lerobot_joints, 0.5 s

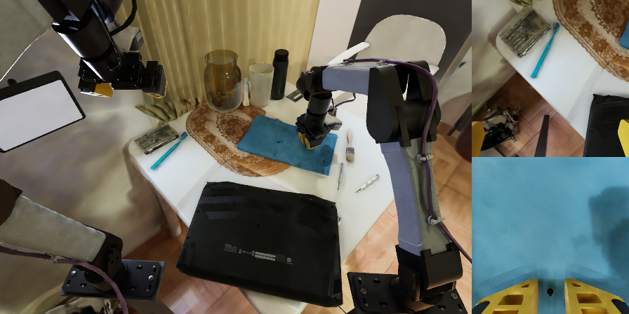R joints 17 137 111 -64 0 77, 437 -170 18, 0 0 -100, -86 -51 0, 14. L joints -15 79 98 -84 -8 -14, 275 260 314, 45 2 -89, 2 -100 -2, 93. Camera -152 12 592, 67 7 -74, 6 -100 -3
{"right_j1.pos": 17.4, "right_j2.pos": 137.2, "right_j3.pos": 111.3, "right_j4.pos": -64.4, "right_j5.pos": -0.1, "right_j6.pos": 77.1, "right_grip.pos": 16, "left_j1.pos": -14.9, "left_j2.pos": 78.5, "left_j3.pos": 98.3, "left_j4.pos": -84.3, "left_j5.pos": -7.8, "left_j6.pos": -13.9, "left_grip.pos": 100}

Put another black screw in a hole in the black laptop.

{"right_j1.pos": 17.4, "right_j2.pos": 137.3, "right_j3.pos": 111.3, "right_j4.pos": -63.9, "right_j5.pos": -0.1, "right_j6.pos": 77.1, "right_grip.pos": 0, "left_j1.pos": -14.9, "left_j2.pos": 78.5, "left_j3.pos": 98.3, "left_j4.pos": -84.3, "left_j5.pos": -7.8, "left_j6.pos": -13.9, "left_grip.pos": 100}
